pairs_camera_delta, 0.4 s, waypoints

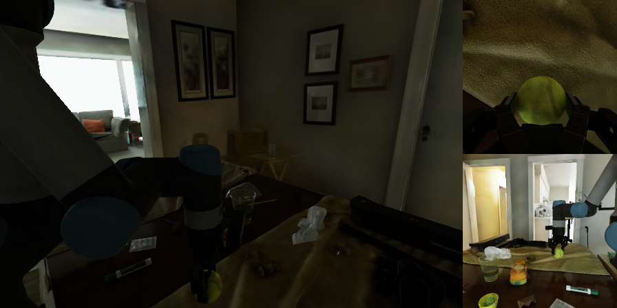R -52 281 489, 1 97 26, -15 26 -95, 61. Camera 477, -2 -96 -26

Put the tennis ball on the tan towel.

position x=+9 y=+11 z=-6 rotation rx=-0.1 ry=+0.1 rz=+0.0 grip=-40
